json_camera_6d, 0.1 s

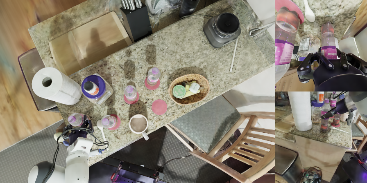R -287 132 944, -20 -65 73, -97 25 -3, 65. Camera 1079, 0 -16 -99
{"arm": {"position": [-0.287, 0.132, 0.944], "rotation": [0.165, 0.714, 0.680, -0.967, 0.254, -0.032], "gripper": 0.065}}

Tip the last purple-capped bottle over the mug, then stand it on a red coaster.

{"arm": {"position": [-0.286, 0.134, 0.944], "rotation": [0.154, 0.720, 0.676, -0.969, 0.244, -0.039], "gripper": 0.025}}
